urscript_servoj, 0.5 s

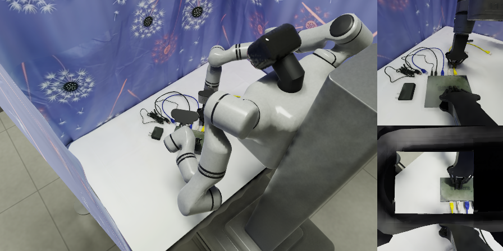R joints 64 122 -119 -41 -116 -71 93, 278 33 16, -17 26 -95, 81 58 2, 5. L joints 16 -107 113 107 136 58 -140, 238 133 38, 32 -44 -84, -81 -59 0, 8. Camera -268 547 1092, 45 -35 -82, -61 -79 0
servoj([1.1167, 2.1320, -2.0851, -0.7135, -2.0298, -1.2391, 1.6271]) # right
rq_move(236) # right
servoj([0.2733, -1.8756, 1.9755, 1.8717, 2.3681, 1.0210, -2.4404]) # left
rq_move(224) # left

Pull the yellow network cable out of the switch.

servoj([1.1289, 2.1016, -2.1496, -0.7147, -1.9610, -1.2151, 1.6342]) # right
rq_move(244) # right
servoj([0.2771, -1.8742, 1.9812, 1.8610, 2.3902, 1.0343, -2.4509]) # left
rq_move(223) # left
